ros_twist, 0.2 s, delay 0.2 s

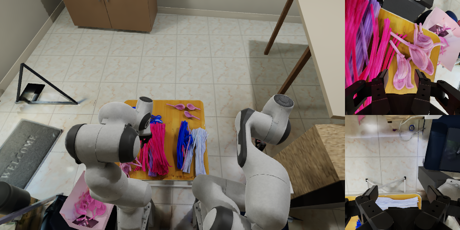R 249 -389 307, -1 2 -100, -100 2 1, 85. L 306 214 101, -38 24 -89, -24 91 34, 46. Camera -198 -19 1247, 53 2 -85, 2 -100 -1

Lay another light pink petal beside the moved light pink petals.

right_twist: {linear: {x: 0.000, y: 0.000, z: 0.000}, angular: {x: 0.00, y: 0.00, z: 0.00}}
right_gripper: {position: 0.085}
left_twist: {linear: {x: 0.001, y: 0.000, z: 0.002}, angular: {x: -0.01, y: -0.01, z: 0.01}}
left_gripper: {position: 0.047}
